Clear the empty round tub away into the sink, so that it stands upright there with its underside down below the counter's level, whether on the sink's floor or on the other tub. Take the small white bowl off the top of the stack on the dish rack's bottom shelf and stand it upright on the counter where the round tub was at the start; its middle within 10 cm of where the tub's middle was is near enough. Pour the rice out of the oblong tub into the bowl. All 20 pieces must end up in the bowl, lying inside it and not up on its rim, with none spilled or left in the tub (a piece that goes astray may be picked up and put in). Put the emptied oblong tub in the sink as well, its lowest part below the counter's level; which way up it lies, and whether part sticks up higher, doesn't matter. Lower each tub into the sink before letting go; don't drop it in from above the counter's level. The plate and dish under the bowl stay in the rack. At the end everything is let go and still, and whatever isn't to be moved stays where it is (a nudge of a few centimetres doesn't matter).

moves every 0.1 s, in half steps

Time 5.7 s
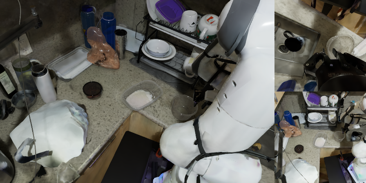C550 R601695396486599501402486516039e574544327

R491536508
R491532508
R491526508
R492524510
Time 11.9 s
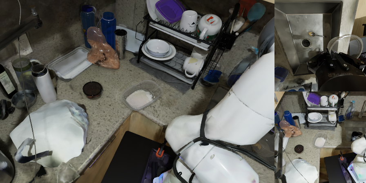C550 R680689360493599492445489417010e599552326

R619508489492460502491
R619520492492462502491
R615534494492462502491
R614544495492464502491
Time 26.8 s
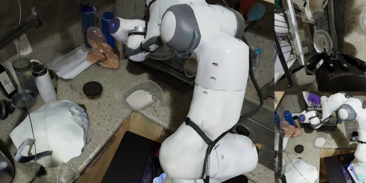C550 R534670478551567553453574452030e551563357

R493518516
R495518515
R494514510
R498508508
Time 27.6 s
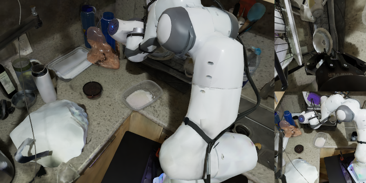C550 R533673480552567554454575452030e549565359

R501498495
R501498495
R501498495
R501498495
R501498495
R501498495
R515514510
R527528521
R535540531
R525540530
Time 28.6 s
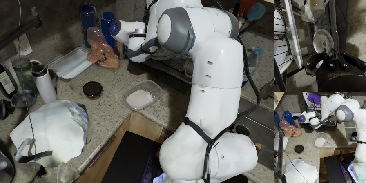C550 R537675481553566553455575451030e550566360

R519540535
R513536537
R510534536
R509532534
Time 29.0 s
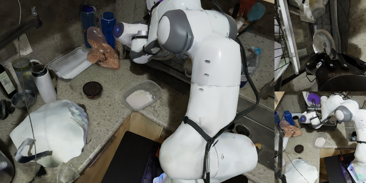C550 R540678484553566553455575451030e550569362

R508530533
R507528531
R507528531
R506528529
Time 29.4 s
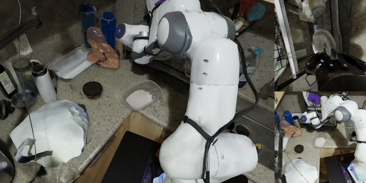C550 R542680486553566553455575451030e551571364

R505526527
R503522524
R499518522
R498514520
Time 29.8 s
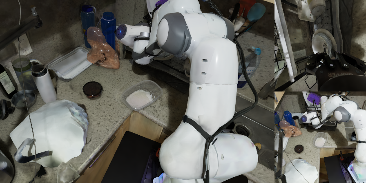C550 R543682487553566553455575452030e551572365

R497514518
R496514516
R498514515
R498514513
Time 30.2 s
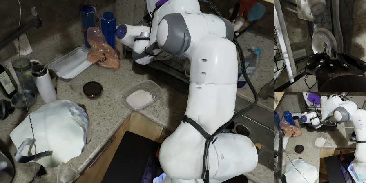C550 R543682488552566553455575451030e551573365

R499510510
R499504505
hold
R497498499
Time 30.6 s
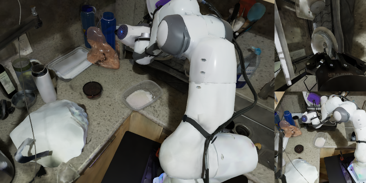C550 R543684489552567554454574451030e551574366

R496496498
R498498497
R498498497
R498498497
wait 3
R502498496
R502498496
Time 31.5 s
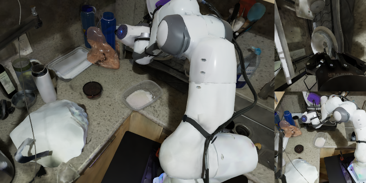C550 R542684489551567554454574451030e551574366

R502498496502502499470
R502498496502502499470
R502498496502502499473
R502498496502502499482
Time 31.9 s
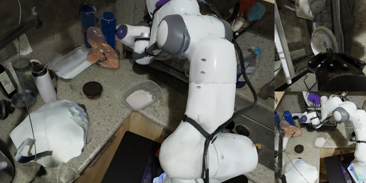C550 R542684489551567554454574451007e551574366

R502498496500502500491
R502498499502502499495
R502496499
R502496499
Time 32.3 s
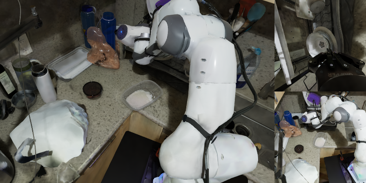C550 R542684489552567554454574451005e551574366

hold
hold
hold
hold
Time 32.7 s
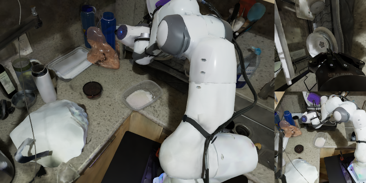C550 R543684489552567554454575452005e551574366

hold
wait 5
R493474481
R485450463
R475438438
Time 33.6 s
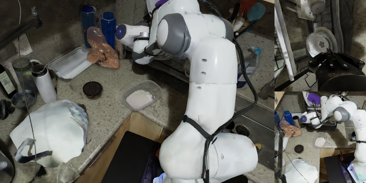C550 R542682488552566554454575452005e551573365

R468436419
R466444404
R478462420
R478478416
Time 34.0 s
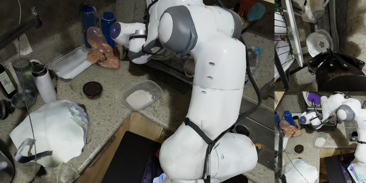C550 R536672478552565556456576453005e550563357

R477490411495502503496
R471496401495504503496
R477498418495504503496
R486498413495504503496
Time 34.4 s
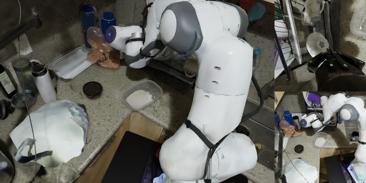C550 R532672468552565555456576452005e549558352

R497498409494506506496
R504502397494508506496
R505500418494508506496
R517500420493508509496
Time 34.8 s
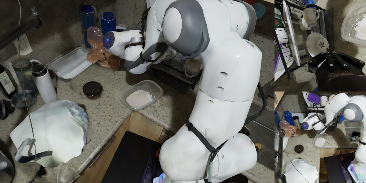C550 R532673456552566553454575452005e549554346

R529502420493510509496
R541506413493512511496
R534506428493510511496
R540508430492508514496
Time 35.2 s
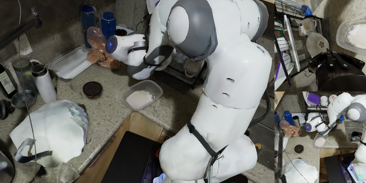C550 R537674444554568549451573453005e551549339

R544508429490510515496
R553510424491512517496
R541506440492510514496
R542506438493510516496
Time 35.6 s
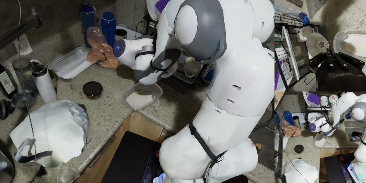C550 R545676434554572544446570453005e554546334

R543506435493510516496
R548508427491510517496
R538504442493508516496
R541504440495510515496
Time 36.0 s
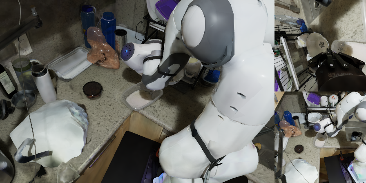C550 R552678425553575539441566453005e556543328

R542502438495510515496
R548506432494512517496
R537502445495510515496
R539502444495510515496
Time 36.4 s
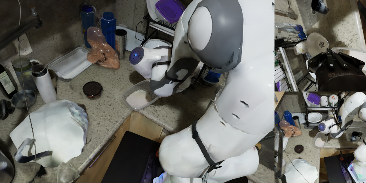C550 R560680415552578534436562455005e558541323

R540502441495510515496
R547506435494510517496
R538502450495508515496
R535516453495508515496
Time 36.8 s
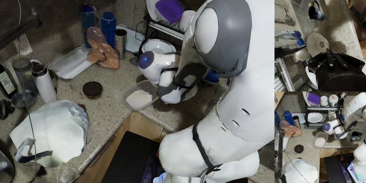C550 R567683405551581529431558457005e560540318

R530532461497506514496
R530546461497506514496
R522538475497504511496
R511546491499502510496
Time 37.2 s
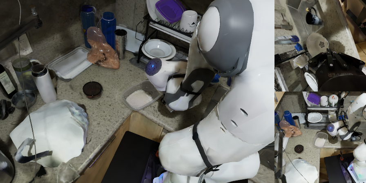C550 R572688398549583526429556458005e561540318

R500548507501500509496
R493552516501500509496
R492552518498500508496
R493546523498502508496
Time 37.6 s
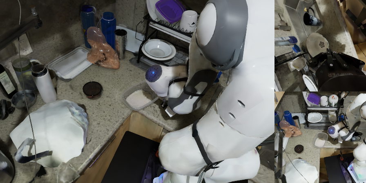C550 R573693396549583526428555458005e561541322

R493540527500500507496
R494536529500500507496
R496532528500500507496
R496532525500502507496
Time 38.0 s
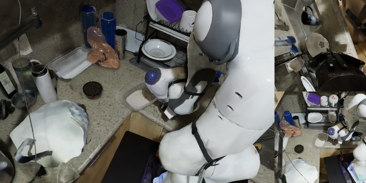C550 R572697396549583526428555457005e562543327

R496530525500502507496
R496526525500502507496
R496520525500500507496
R496514525500500507496
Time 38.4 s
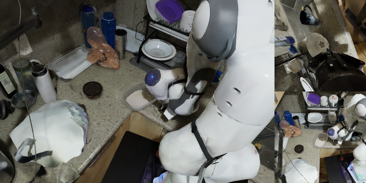C550 R572700396548584526428555458005e562544330

R497512523501500506496
R497510523501500506496
R496510521500500507496
R497510518499500505496
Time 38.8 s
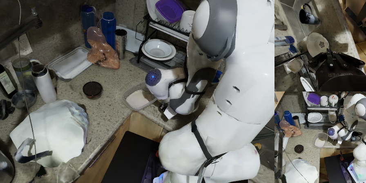C550 R572700398547584526427554458005e562544331

R497508514
R498506508
hold
hold
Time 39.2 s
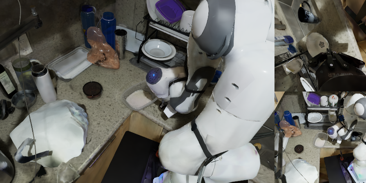C550 R572701400546585526426553459005e563545333

R500500496
R499500494
R499500494
R499500494
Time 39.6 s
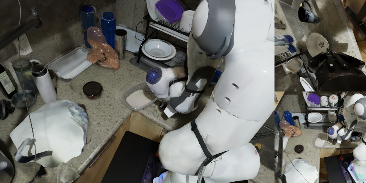C550 R572701400546585526427553458005e563545333

R499500494
R499500494
R499500494
R499500494
R499500494500502500533
R499500494500502500533
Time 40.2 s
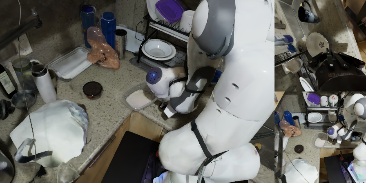C550 R572701400546585526427553457011e563545333

R500500496500502500531
R502496499500502500522
R502496503502502499513
R502496503
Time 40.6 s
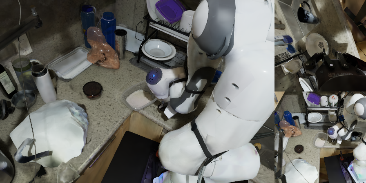C550 R572702399546585526427553457037e563545333

R502496503
R502496503
R502496503
R502496503
R502496503
R502496503
R502496503
R479458492500502500500
R456420482
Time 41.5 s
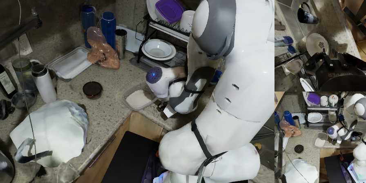C550 R571700399546585524425552459037e562544331

R432414492502514503500
R419418501503526505500
R423448516503536505500
R428478527500540507500
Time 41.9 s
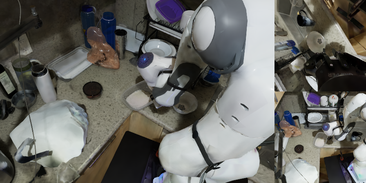C550 R561689400546587520418550471037e559541321

R431500541498542508500
R433514552498546508500
R431524555497548511500
R425530558497550511500
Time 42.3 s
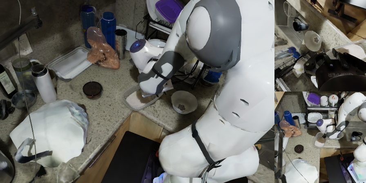C550 R551686406544589510411544494037e557543326

R423532558497550511500
R421532559497552511500
R421532559497552511500
R421530559497552511500
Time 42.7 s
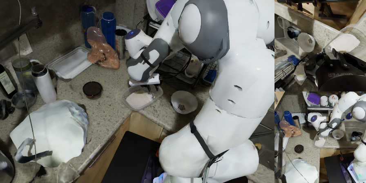C550 R542688414538592500409538519037e555547335

R421530559496552509500
R423530558496552509500
R421530559494552510500
R420530557496552512500
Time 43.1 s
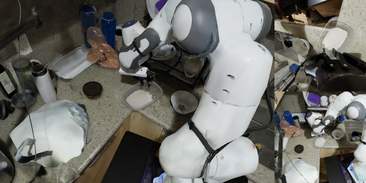C550 R533689421532594492414532539037e554551343

R425530554496550509500
R434530549496544509500
R443528541495538508500
R458526527495526503500
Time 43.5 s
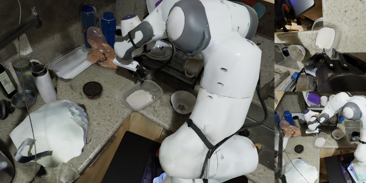C550 R524690429523596486424527560037e553556350

R464524521495522503500
R466522518494518501500
R467522515495518503500
R469520514496516500500
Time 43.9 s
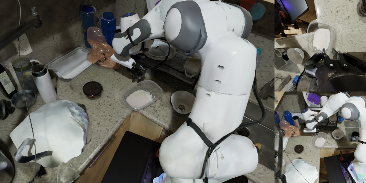C550 R521690431520597484429525566037e552559353

R472522512496514500500
R472522512496514500500
R474522511495514503500
R477520509494512501500
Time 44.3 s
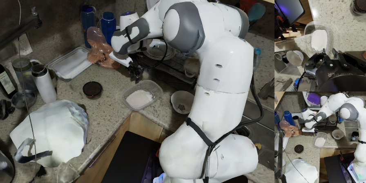C550 R518691433517597484433524571037e552560354

R482520506496508500500
R488520503495506499500
R490520499495504499500
R489520497495502499500
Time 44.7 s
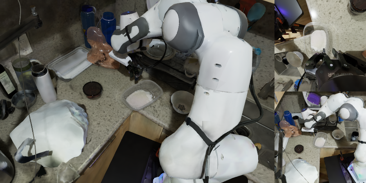C550 R517691434516597483435523572037e551561355

R489520497
R490518499
R493512500
R498506501
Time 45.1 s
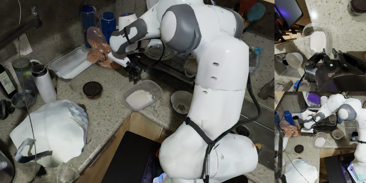C550 R516693434517597481436525572037e551563357

hold
R503496501
R503496501
R502496499
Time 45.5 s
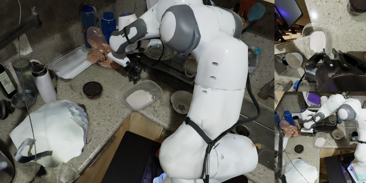C550 R516694434517597481436525572037e551563357

R503498498
R503498498
R503498498
R503498498
R503498498
R503498498
R504522495500496500500
R507544491500494500500
R507558491500492500500
R505554497503492501500
R507554500504492500500
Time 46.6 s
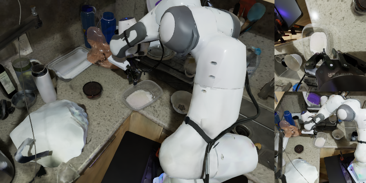C550 R516699432517596479435527571037e550565359

R509548504504492500500
R509544504504492500500
R508540505504494500500
R508536505504494500500
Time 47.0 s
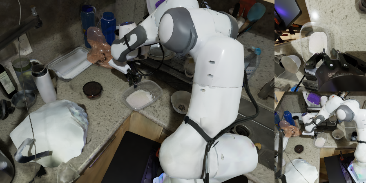C550 R517703431517596479435527571037e550567360

R506534506504494500500
R507534508504494500500
R506534506504494500500
R506530506506494499500
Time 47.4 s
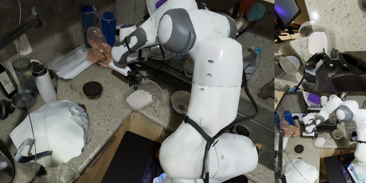C550 R517706430517596479434527571037e550568361

R504524507506494499500
R502518508506494499500
R502514508504496500500
R502512508504496500500
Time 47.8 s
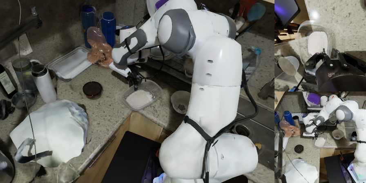C550 R518707430517596479434527570037e550568362

R502512508504496500500
R501512506504496500500
R500510504
R501506502
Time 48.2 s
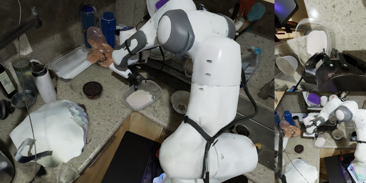C550 R518709431517597481433525570037e550569362

hold
hold
hold
hold
R500498500500500500463
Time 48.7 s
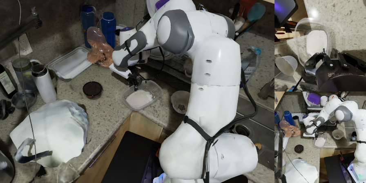C550 R518709431517597482433525570036e550569362

R500498500500500500463
R500498500500500500466
R500498500500500500476
R500498500500500500484
